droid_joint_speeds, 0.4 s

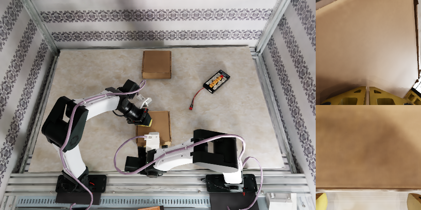R joints 83 110 58 -30 43 78, 150 13 22, 70 1 -72, 3 -100 1, 69. L joints -28 104 62 -36 39 -15, 243 34 63, -18 -61 -77, -29 -71 64, 0. Camera -179 -23 966, 50 1 -87, 0 -100 -2

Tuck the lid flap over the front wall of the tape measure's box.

[0.10, -0.04, 0.04, -0.13, 0.01, 0.11, 0.25, 0.00, 0.00, 0.01, -0.01, 0.00, 0.00, 1.00]
